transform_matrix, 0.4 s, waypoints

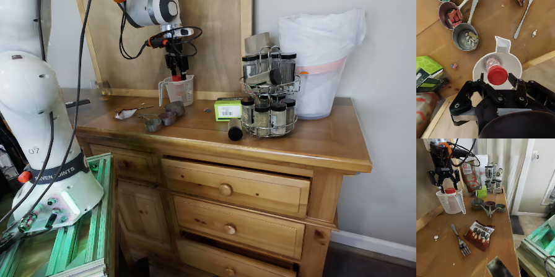R 424 450 122, 1 1 -100, -35 94 0, 71. Camera 212 -599 351, 26 85 -46, 94 -33 -9
matrix: -0.938 -0.346 0.010 0.424 -0.346 0.938 0.009 0.450 -0.012 0.005 -1.000 0.122; gripper: 0.071

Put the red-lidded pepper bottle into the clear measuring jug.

matrix: -0.937 -0.350 -0.002 0.406 -0.350 0.937 0.002 0.433 0.002 0.002 -1.000 0.211; gripper: 0.088
